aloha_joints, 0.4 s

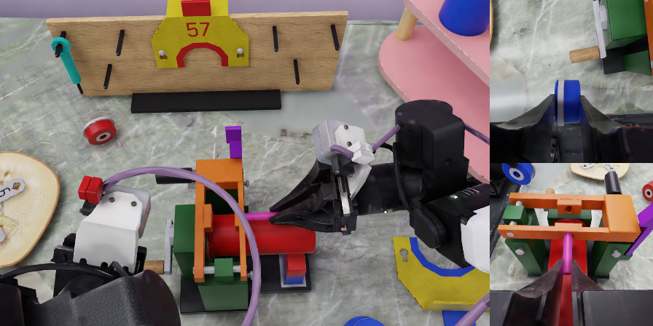R joints 20 85 41 15 -71 -29, 253 -47 164, -6 99 -16, 100 6 3, 9. L joints -70 64 56 -64 -40 -52, 152 145 172, 68 -1 -73, -14 -98 -12, 28. Camera 5 -10 706, 51 1 -86, 1 -100 -1
[-1.218, 1.112, 0.982, -1.119, -0.691, -0.900, 0.32, 0.349, 1.483, 0.712, 0.256, -1.236, -0.513, 0.11]

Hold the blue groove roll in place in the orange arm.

[-1.178, 1.368, 1.404, -1.180, -0.766, -0.887, 0.18, 0.349, 1.483, 0.712, 0.256, -1.236, -0.513, 0.00]
